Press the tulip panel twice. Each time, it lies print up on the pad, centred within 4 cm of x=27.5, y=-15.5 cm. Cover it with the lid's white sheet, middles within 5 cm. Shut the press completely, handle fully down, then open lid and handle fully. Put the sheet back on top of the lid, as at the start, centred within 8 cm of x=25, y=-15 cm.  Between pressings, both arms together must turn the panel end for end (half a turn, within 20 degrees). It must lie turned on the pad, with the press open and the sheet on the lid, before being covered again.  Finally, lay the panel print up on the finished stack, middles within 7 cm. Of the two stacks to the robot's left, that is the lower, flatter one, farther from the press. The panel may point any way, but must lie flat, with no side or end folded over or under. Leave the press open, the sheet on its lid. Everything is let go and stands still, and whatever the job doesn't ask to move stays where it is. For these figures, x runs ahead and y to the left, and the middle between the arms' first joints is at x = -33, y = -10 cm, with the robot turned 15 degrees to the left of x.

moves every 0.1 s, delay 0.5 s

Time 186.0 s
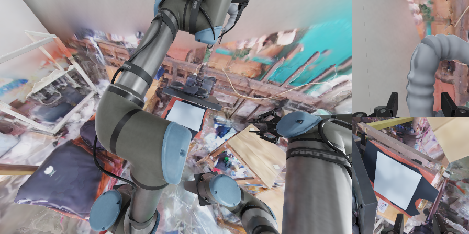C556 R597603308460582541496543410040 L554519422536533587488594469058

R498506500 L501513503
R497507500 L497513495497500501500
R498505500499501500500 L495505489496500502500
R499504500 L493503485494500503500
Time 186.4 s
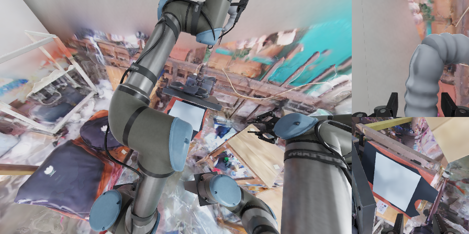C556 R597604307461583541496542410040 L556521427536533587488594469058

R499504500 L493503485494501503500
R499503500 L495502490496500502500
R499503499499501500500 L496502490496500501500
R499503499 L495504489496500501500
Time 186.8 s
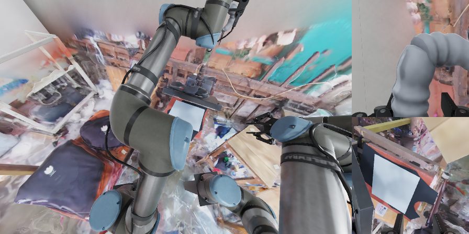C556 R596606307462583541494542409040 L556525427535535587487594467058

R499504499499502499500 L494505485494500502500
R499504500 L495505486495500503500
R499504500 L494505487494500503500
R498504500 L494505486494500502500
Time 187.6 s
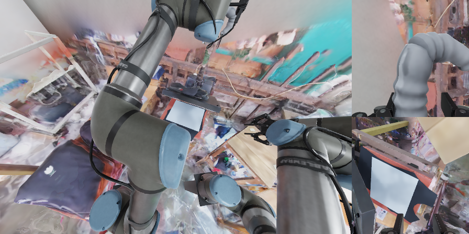C556 R595609307464584540492540409040 L552527418533547582482588456058

R498505499 L494506485494500502500
R499504499499502499500 L495505487495500502500
R499504500 L494506487495500502500
R499504500 L494506487495500502500
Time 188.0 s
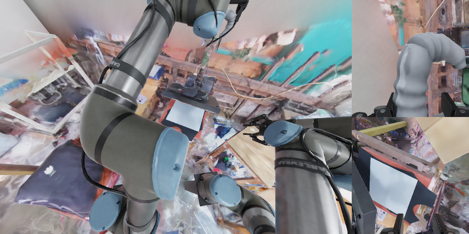C556 R595610307464585540491539408040 L550528413532554578480584450058

R498505500499501500500 L494507485494500502500
R498504500 L495506488495500502500
R499504500 L495506488495500502500
R499504500 L495506488496500502500
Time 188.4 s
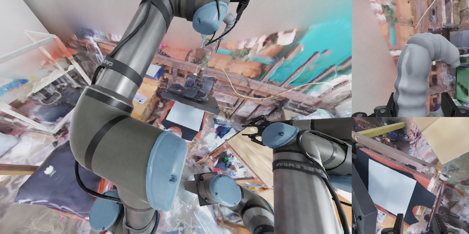C556 R594612307465585539490539408040 L548530408530560574478580445058

R499505499499501499500 L494507486495500502500
R499503499 L495506488496500502500
R499504499 L495506489496500502500
R498504500500501500500 L495506488496501502500
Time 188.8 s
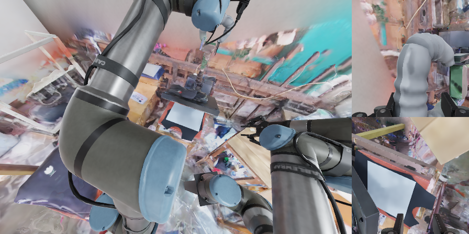C556 R594613307466586539489538408040 L546532403529565570476576440058

R498505500 L494508486495500502500
R499503500499502500500 L495506489496500501500
R499503500 L495507489
R499503500 L495507488498500501500
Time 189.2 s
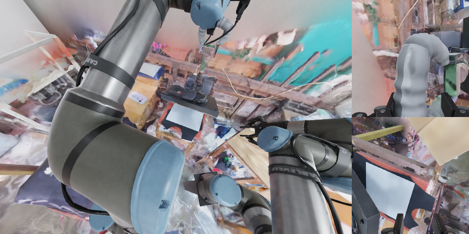C556 R593614307467586539489537408040 L544534399527569567474572436058

R499504500 L494508486
R499504499499501499500 L494508487
R499503499 L496506491
R499503500 L496505492499501500500
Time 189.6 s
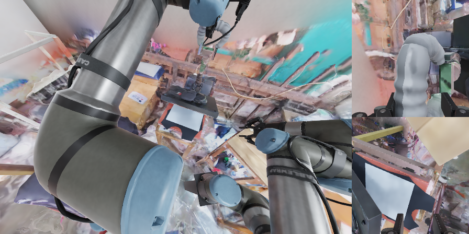C556 R593616307468586539487537408040 L542536394526573563473569432058

R499503500 L496506491498501501500
R499504500499501500500 L495509487
R499504499 L495510487
R499504500 L495510488
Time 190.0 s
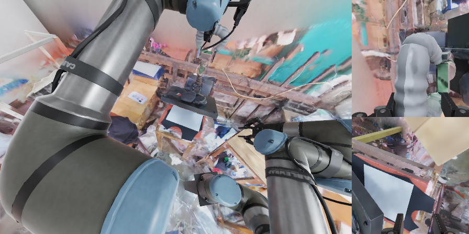C556 R592617307469587538487536408040 L540538390525574562472567431058

R498504500500501500500 L495510488499500500500
R498504500 L494510488
R499504499499502499500 L494510488498500501500
R499504499 L494510488500500500500
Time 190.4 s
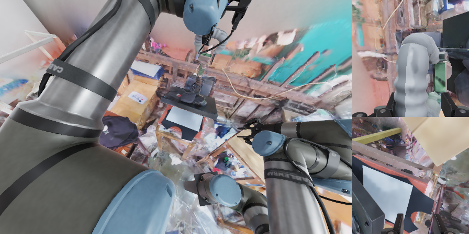C556 R592618307469587538486535407040 L539541386525575561471566431058

R499504500 L495510489502500500500
R498504500 L495511488503500499500
R499504500499501500500 L495509489503500499500
R499504499 L495510489
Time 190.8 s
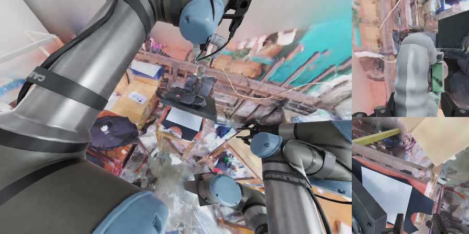C556 R591620306470588538485535407040 L537544382525576560471565430058

R499504500 L496510490503500498500
R498504500500501500500 L495511489503500498500
R499504500499502499500 L495510489503500499500
R499504499 L495510490502500499500
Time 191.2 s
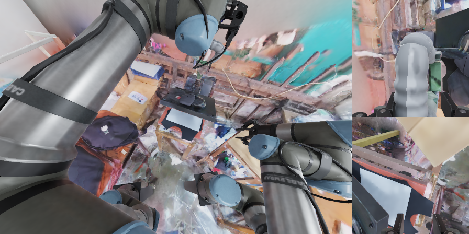C556 R591621306471588537484534407040 L535548377525574562471567431058

R499504500 L495510490502500499500
R498504500 L495511489503500499500
R499504500499501500500 L496510490
R499504499 L496510490503500499500
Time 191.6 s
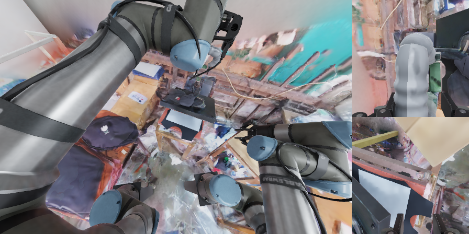C556 R590622306472588537482533407040 L533552373527571565473570434058

R499504499 L496511490503500498500
R498505499500501500500 L495512490503500498500
R499504500 L495511491
R499504500499502499500 L496511491502500499500
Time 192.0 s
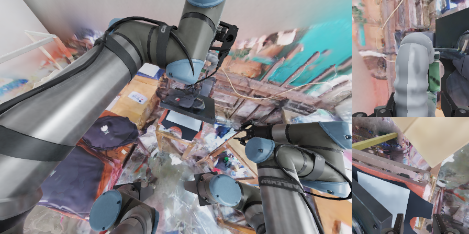C556 R590624306473589537482533407040 L531556370527569567474572436058

R499504500 L496512491503500499500
R498505500 L496512491503500499500
R499504500 L496512491503500499500
R499504500499501500500 L496512491
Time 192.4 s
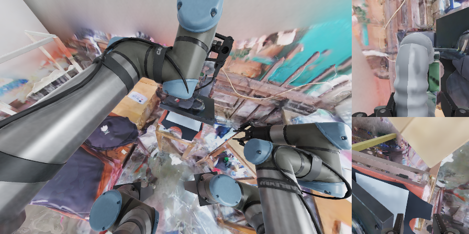C556 R589625306473589536481532407040 L530560366529566569475575439058

R499504499 L496513491503500499500
R498504499 L496513491503500499500
R498504499500501500500 L496512492503500499500
R499504500 L496512492502500499500
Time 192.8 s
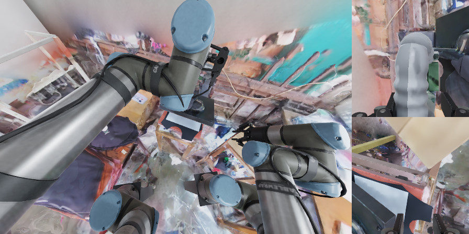C556 R589627306474590536480531407040 L528564363529564571476577441058

R499504500499502499500 L496512492502500499500
R499504500 L496513491503500499500
R498504500 L496512492503500499500
R499504499 L496513493503500499500
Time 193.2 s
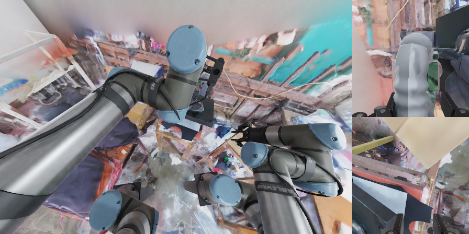C556 R588628306475590535479530407040 L527569359530561574477580444058

R499504500499501500500 L496513493503500499500
R499504499 L496514492503500498500
R499504500 L497513493503500499500
R499504499499501499500 L497513493503500499500
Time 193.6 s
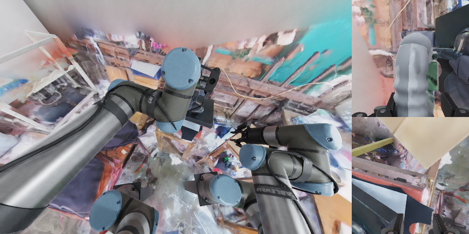C556 R588629306476591535477530407040 L526573356531558576478582447058

R499504500 L497513494503500499500
R498504500 L496514493503500498500
R498504500499501500500 L497513494503500498500
R498504500 L497514493503500498500
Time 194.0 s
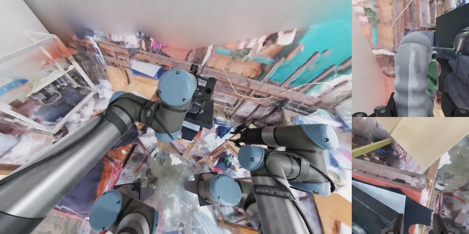C556 R587631306476591534477529407040 L524578354532554578479584450058

R499504499 L497514494504500499500
R499505499500501500500 L497515494504500499500
R499504500 L497513495504500499500
R499504500499502500500 L498514494503500498500
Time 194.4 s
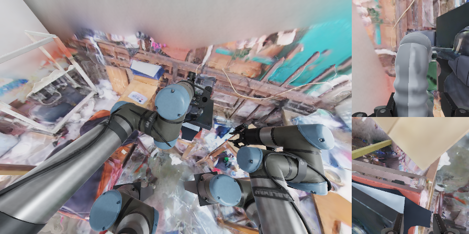C556 R587632306477591534476528407040 L523583351533551580481586453058

R499504500 L498515494503501498500
R499504499 L497516495503500499500
R499504499499501499500 L497515496503500499500
R499504500 L497515496503500499500
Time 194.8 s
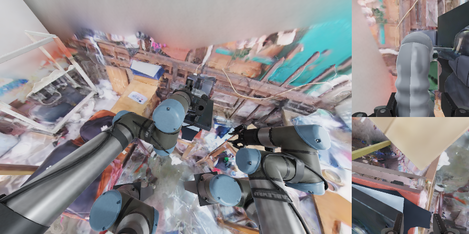C556 R586634305478592534475528407040 L522588349533546582483589458058

R498505500 L498515495503500498500
R498504499 L498516495504500499500
R498504499499501500500 L498515496503500499500
R499504500 L498516496503500499500
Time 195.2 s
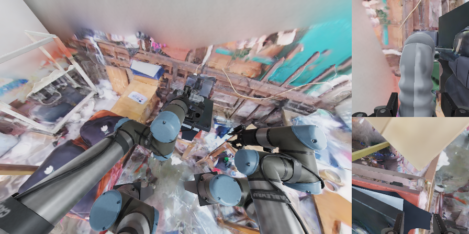C556 R586635305478592533473527407040 L521593346534541584484591462058

R499505500499502499500 L498515496503500498500
R499504500 L498516496504500498500
R499504499 L498515496503500499500
R499504499 L498515497503500499500
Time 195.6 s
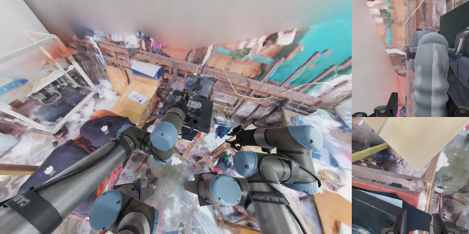C556 R585636305479592533473527407040 L520598345535537586486593466058

R499504499499501500500 L498516497503500499500
R498504500 L498516497504500499500
R499504500 L498516497503500499500
R499504500499501500500 L498515497503500499500
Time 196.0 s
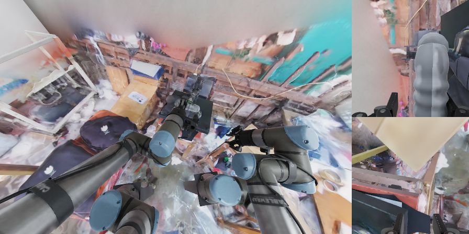C556 R585638305481593532471526408040 L519603343536533588488595470058

R499504500 L498516497503500498500
R498504499499502499500 L499516497504500498500
R498505499 L499516498503500498500
R499504499 L499516498
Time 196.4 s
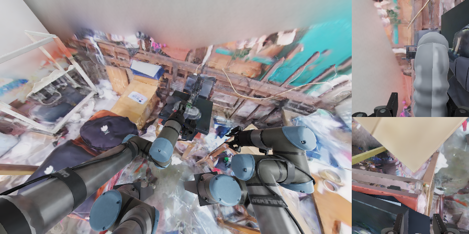C556 R584639305481593531471525408040 L519609342536528589489596474058

R499504500499501500500 L498516498502500500500
R499504500 L499517498
R499504500 L499517498502500500500
R499505499499501500500 L499516498501500499500
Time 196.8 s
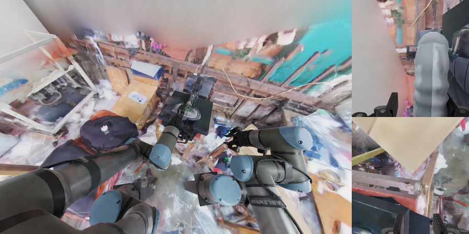C556 R584640305482593531469525408040 L518614341537523590491597478058

R499504500 L498516498502500499500
R498504500 L499517498
R499504499499501499500 L499517499501500499500
R499504499 L499516499501501499500
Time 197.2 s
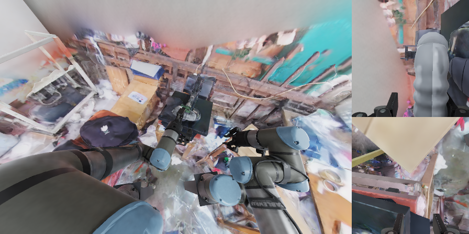C556 R583642305482594530468524408040 L517620340537520591492598481058

R499504499 L499516499502501499500
R499504500499501500500 L499517499
R498504500 L500517499502500500500
R499504500 L499517500
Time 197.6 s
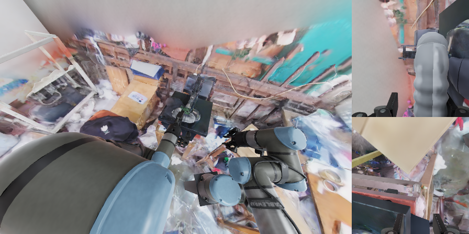C556 R583643305483594530468523408040 L517625339537518591493598483058

R498504499500501499500 L499517500502500499500
R499504500 L499516501
R499504499499502500500 L500516500502500499500
R499504500 L500516501
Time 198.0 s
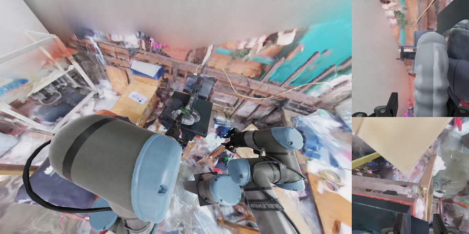C556 R582645305484594529466522409040 L517632339538516591494599486058

R499504499 L500516501502500499500
R498505500499501499500 L500516501
R499504500 L500515501502500499500
R499503500 L500510501
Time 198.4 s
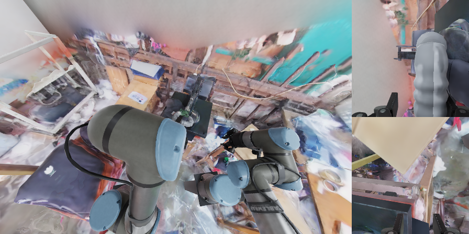C556 R582646305485594529466523409040 L516637338538514591495599487058

R500502499 L500509501
R500502499 L500509501501500500500
R499502500 L500512502
R500502500 L500511502502500499500
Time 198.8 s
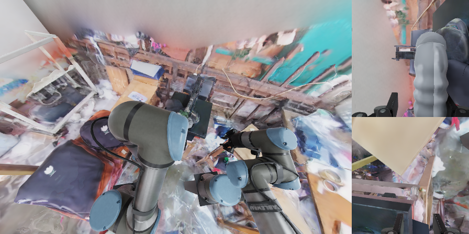C556 R581647305486595528464521409040 L516643338538511592496599490058

R499502500500501500500 L500509502
L501509501
L501507501
L501507501
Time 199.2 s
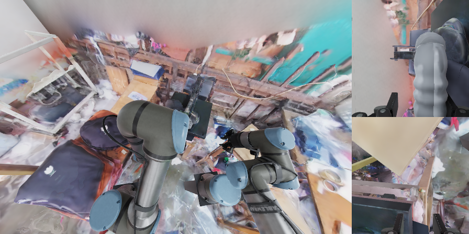C556 R581648304486595528464521409040 L516647339538510592496600491058

R500501500 L500506501
L500506501501500500500
L500505501
R500501500 L500505501
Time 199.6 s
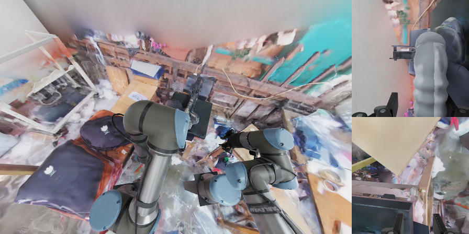C556 R581649304486595528463521409040 L516649339538508592497600492058

L500504501
L500504501
L500504501
L500504501501500500500
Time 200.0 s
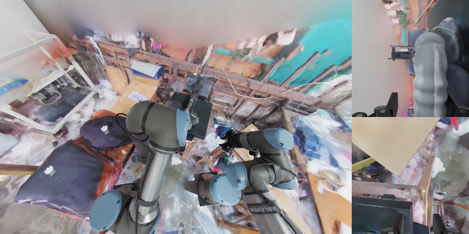C556 R581649304486595528463521409040 L516652339538508592497600493058

L500503501
L500503501
R500500500499501500500 L500503501
L500504501
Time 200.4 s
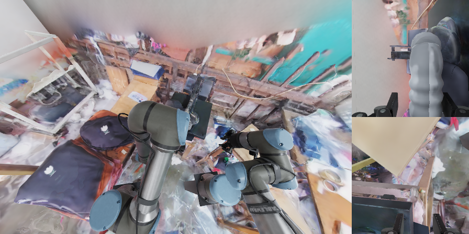C556 R581649304486595528463521409040 L516653339538508592497600493058

L501504501
R500500500 L501504501
L500503501501500499500
L500503501
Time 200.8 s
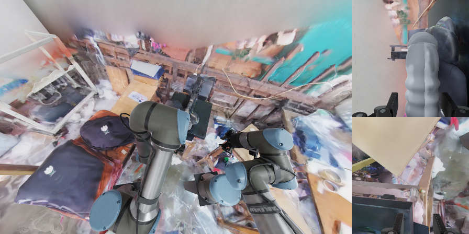C556 R581649304486595528463521409040 L516654339538507592497600494058

L500503501
L501502501
hold
hold
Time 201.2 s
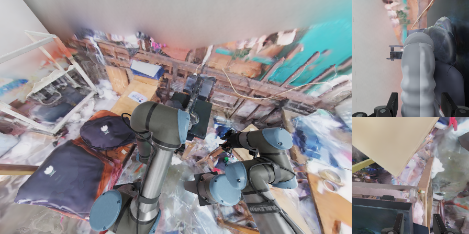C556 R581649304486595527463521410040 L517655339538506592497600494058

hold
hold
L500493501
L500484502
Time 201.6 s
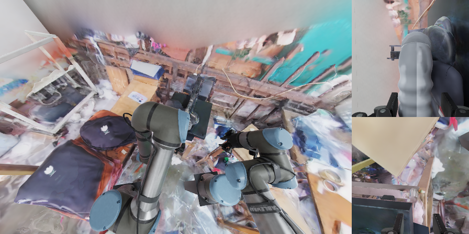C556 R581649304486595527463520410040 L517656340538506592498600495058

L500475500
L500473498498500501500
L500462496496500502500
L500451496495500502500
L501444498495500502500
L502445500495500502500
L503444502495500502500
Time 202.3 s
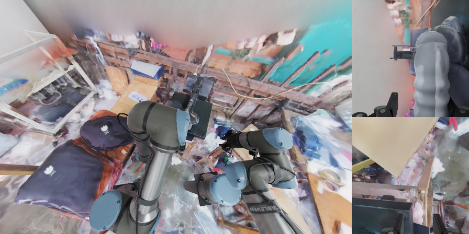C556 R581649304486595527462520410040 L517649340538507592498600494058

L503444503495500502500
L504444506495500503500
L505445508494500503500
L506446511492500504500
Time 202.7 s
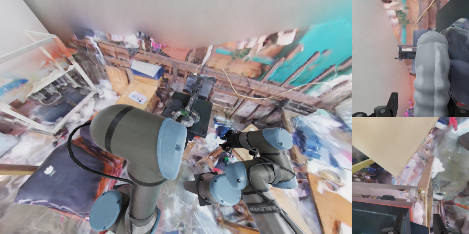C556 R581649304486595527462520410040 L517634339538514592495599487058

L506447513490500504500
L507448515490500504500
L508448516490500504500
L509450518489500504500
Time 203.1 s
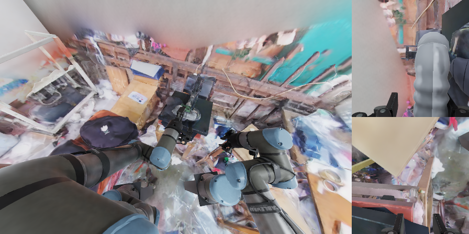C556 R581649304486595527462520410040 L518615341537523590491597479058

L510450519489500505500
L510451521489500505500
L511452522489500505500
L512453526490500504500
